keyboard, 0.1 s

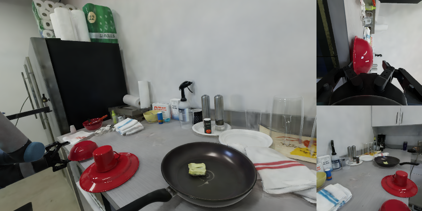R -520 335 681, 73 -1 68, -1 -100 -1, 81. Camera 392, -3 22 98, 99 14 0

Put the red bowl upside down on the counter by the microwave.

> f5 z4
